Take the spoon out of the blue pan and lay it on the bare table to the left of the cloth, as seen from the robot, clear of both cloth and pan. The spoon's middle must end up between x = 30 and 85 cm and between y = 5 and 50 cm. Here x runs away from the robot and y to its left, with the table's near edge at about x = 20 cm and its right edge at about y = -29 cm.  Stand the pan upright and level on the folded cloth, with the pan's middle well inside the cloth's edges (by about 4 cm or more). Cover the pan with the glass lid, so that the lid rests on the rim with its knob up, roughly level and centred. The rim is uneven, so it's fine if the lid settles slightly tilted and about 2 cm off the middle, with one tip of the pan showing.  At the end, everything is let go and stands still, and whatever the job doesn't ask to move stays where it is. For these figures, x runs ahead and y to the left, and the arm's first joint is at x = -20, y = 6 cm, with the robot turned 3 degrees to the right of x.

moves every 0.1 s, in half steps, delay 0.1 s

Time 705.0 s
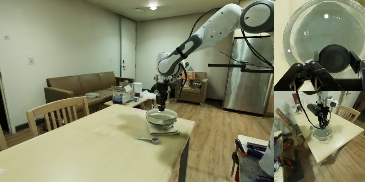C513 R542583472504600499446501416056e616462397

R487506500503500508532
R487506498503500508532
R491508495501500507523
R495510493499502506514
R500510491
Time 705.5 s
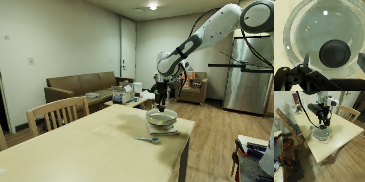C513 R540582473502600501446501416086e615463397

R504510493
R505506494
R504502497
hold
R503496499
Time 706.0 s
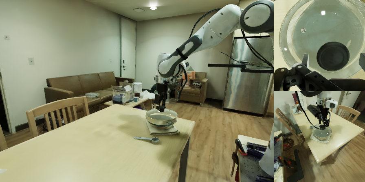C513 R540584472500600500445500417088e615463397

R503496499
R501496498
hold
hold
hold
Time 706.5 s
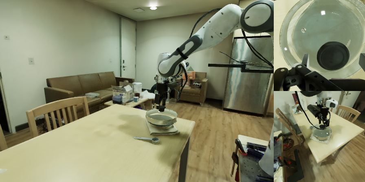C513 R540584472500600500445500417088e616462397

hold
hold
R500476500
R500450500
R502420501
R504396500
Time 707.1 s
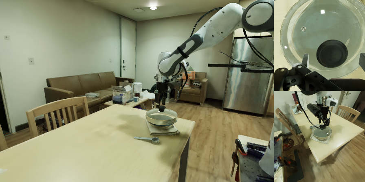C513 R540581472498600500445499416088e617461396

R506398501
R509410505501500494500
R513444509503500490500
R515474510502500487500
R514494512502502487500
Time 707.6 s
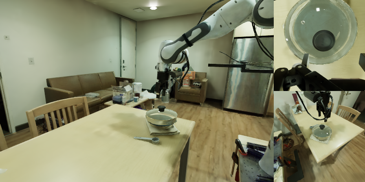C513 R539565470495600499446496416088e624458393

R512502513502502487500
R511502514504502488500
R510502516504502488500
R504500513503504490500
R499500511503504495500
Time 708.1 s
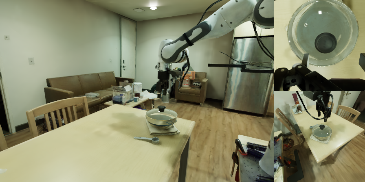C513 R541565471498600499447498416088e624458393

R495502506
R495502502
hold
hold
hold
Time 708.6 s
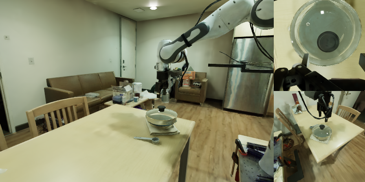C513 R540565472500600500445500416088e623458394

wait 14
R504502497
R504502497
R504502497
hold
hold
hold
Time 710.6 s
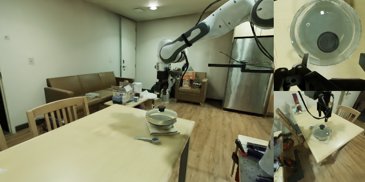C513 R541565472500600500445500416088e623458394

hold
hold
hold
hold
hold
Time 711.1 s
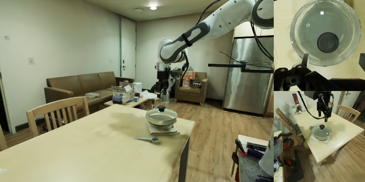C513 R541565472500600500445500416088e623458393

hold
hold
hold
hold
hold
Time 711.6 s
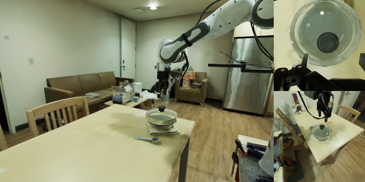C513 R541565472500600500445500416088e623458393

done
